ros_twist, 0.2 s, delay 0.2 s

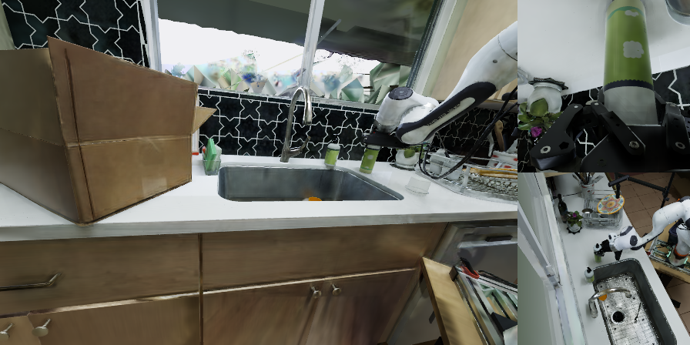R 593 409 386, 73 9 -67, -12 99 0, 61. Camera -515 418 510, 81 49 -33, 54 -83 10

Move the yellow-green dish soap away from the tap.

twist: {linear: {x: 0.002, y: -0.001, z: -0.001}, angular: {x: 0.00, y: 0.00, z: 0.00}}
gripper: {position: 0.040}
